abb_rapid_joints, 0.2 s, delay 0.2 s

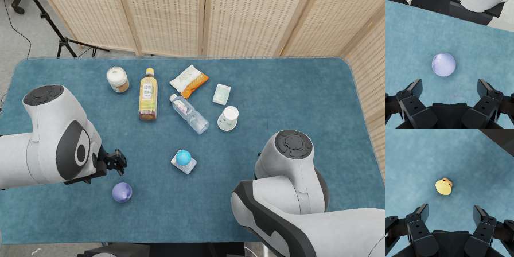R joints 4 -10 7 -167 -4 151 109, 307 -201 77, -10 -8 -99, -65 76 0, 68. L joints 14 -21 -10 -163 -10 126 127, 280 260 139, -26 -9 -96, -35 94 1, 85. Camera 174 5 842, 37 3 -93, 10 -99 1
T_ROB_R: MoveAbsJ [3.7,-10.1,7.1,-167.3,-3.8,151.0,108.8], vmax, fine, tool0;
T_ROB_R: g_MoveTo 68.0;
T_ROB_L: MoveAbsJ [14.2,-21.3,-10.2,-163.0,-9.6,125.9,126.6], vmax, fine, tool0;
T_ROB_L: g_MoveTo 84.6;

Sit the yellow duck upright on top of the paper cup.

T_ROB_R: MoveAbsJ [1.9,-10.8,6.1,-168.5,-5.9,151.5,107.5], vmax, fine, tool0;
T_ROB_R: g_MoveTo 67.8;
